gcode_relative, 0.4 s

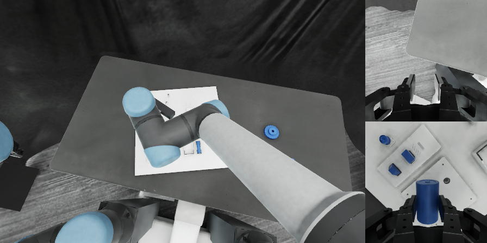R 329 167 83, 0 0 -100, -43 -90 0, 30. L 164 506 268, 0 0 -100, 26 -96 0, 29. Camera 143 26 758, 37 7 -93, 18 -98 0

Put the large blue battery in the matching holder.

T1 G91 G1 X1.7 Y-51.5 Z-5.3 A0.1 B0.0 C15.7 S0.0
T2 G91 G1 X0.0 Y0.0 Z0.0 A0.0 B0.0 C0.0 S29.0
